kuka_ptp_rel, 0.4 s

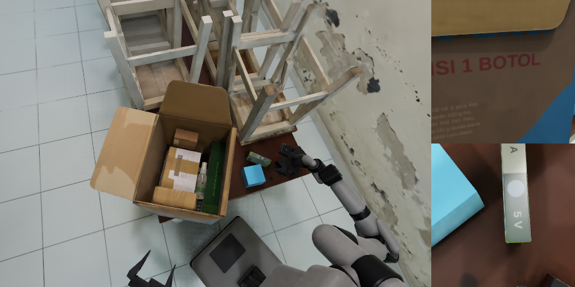R joints 53 48 62 -144 26 54 -51, 341 -382 141, 53 23 -82, 41 -91 1, 89. L joints 41 38 39 -128 51 1 -83, 373 227 264, 36 -93 10, -93 -36 1, 89. Torso joints 689. Base. Camera 366 101 1068, 22 -32 -92, -67 -74 9

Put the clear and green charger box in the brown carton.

R: GRIP(89.0)
SET_base({forward 18.8, left -5.9, turn_left 1.20})
